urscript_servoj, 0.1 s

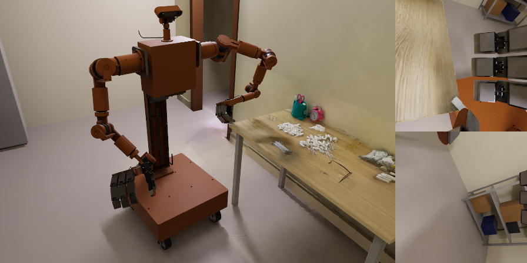R joints 109 -80 -140 -44 -98 93 150, 505 -447 17, 58 15 -80, -16 99 7, 114, tips -129 -30 147, -226 -162 111, -205 -196 107, -176 -221 95. L joints -146 -37 69 83 150 -79 42, 137 402 23, 37 13 -92, 64 -76 15, 26, tips -136 67 121, -124 96 121, -98 121 121, -75 145 110. Torso joints 584. Base. Camera 1585 -912 987, -71 52 -47, 59 81 0
servoj([1.9049, -1.3906, -2.4432, -0.7737, -1.7084, 1.6313, 2.6264]) # right
rq_move(0) # right
set_thumb([-0.129, -0.030, 0.147]) # right
set_index([-0.226, -0.162, 0.111]) # right
set_middle([-0.205, -0.196, 0.107]) # right
set_ring([-0.176, -0.221, 0.095]) # right
servoj([-2.5397, -0.6392, 1.2069, 1.4441, 2.6155, -1.3727, 0.7332]) # left
rq_move(201) # left
set_thumb([-0.136, 0.067, 0.121]) # left
set_index([-0.124, 0.096, 0.121]) # left
set_middle([-0.098, 0.121, 0.121]) # left
set_ring([-0.075, 0.145, 0.110]) # left
set_torso([0.584])
set_base([0.000, 0.000, 0.0000])

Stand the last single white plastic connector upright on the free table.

set_index([-0.225, -0.162, 0.112]) # right
servoj([-2.5550, -0.5257, 1.1928, 1.6894, 2.6124, -1.0311, 1.1167]) # left
rq_move(202) # left
set_thumb([-0.136, 0.066, 0.121]) # left
set_index([-0.123, 0.096, 0.120]) # left
set_middle([-0.099, 0.121, 0.121]) # left
set_ring([-0.074, 0.145, 0.110]) # left
set_base([0.000, 0.000, -0.0026])
